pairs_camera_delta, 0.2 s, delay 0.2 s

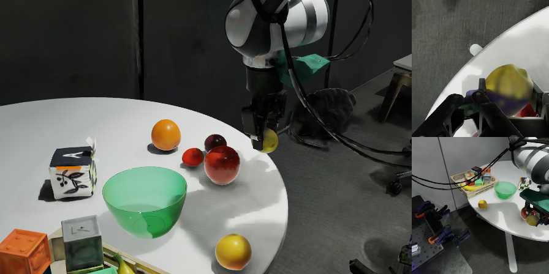R 124 8 1070, 5 91 42, -59 36 -72, 52. Camera 576, 0 -89 -45

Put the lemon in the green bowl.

position x=+0 y=-5 z=-1 rotation rx=+0.0 ry=+0.1 rz=+0.1 grip=-41
